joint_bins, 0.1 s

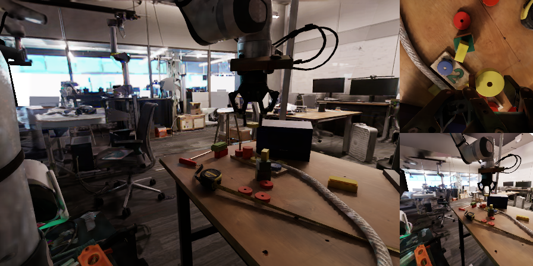R joints 4 5 0 -123 1 130 -34, 563 45 168, 4 1 -100, -60 80 -2, 35. Camera 65 -296 269, 64 74 -22, 76 -65 -2

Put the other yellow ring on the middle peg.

127 139 131 138 127 128 104 1
